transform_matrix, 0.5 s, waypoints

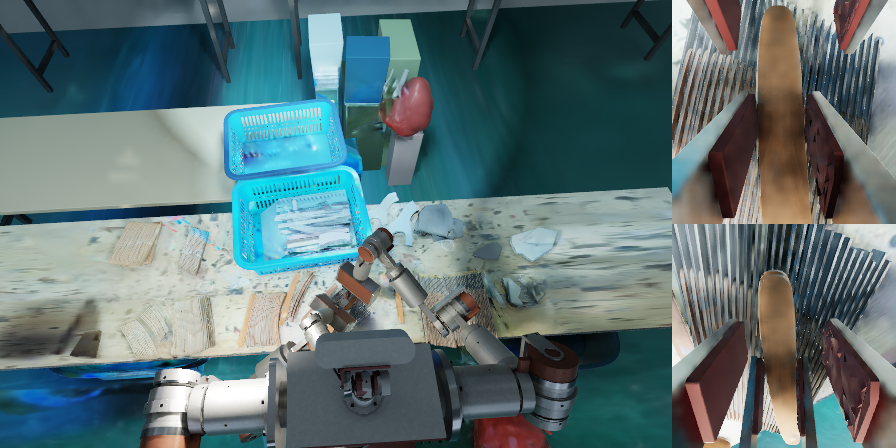R 371 -22 79, -15 14 -98, -70 -71 0, 37. L 345 8 60, 38 -38 -85, -71 -71 0, 22. Camera -82 42 1402, 51 -1 -86, -6 -100 -2
right matrix: 0.696 -0.703 -0.148 0.371 -0.688 -0.712 0.142 -0.022 -0.206 0.003 -0.979 0.079; gripper: 0.037
left matrix: 0.596 -0.709 0.377 0.345 -0.600 -0.706 -0.377 0.008 0.534 -0.001 -0.846 0.060; gripper: 0.022

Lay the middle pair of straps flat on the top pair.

right matrix: 0.694 -0.705 -0.148 0.372 -0.690 -0.709 0.145 -0.018 -0.207 0.001 -0.978 0.060; gripper: 0.036
left matrix: 0.594 -0.710 0.378 0.344 -0.603 -0.704 -0.376 0.007 0.533 -0.005 -0.846 0.060; gripper: 0.017
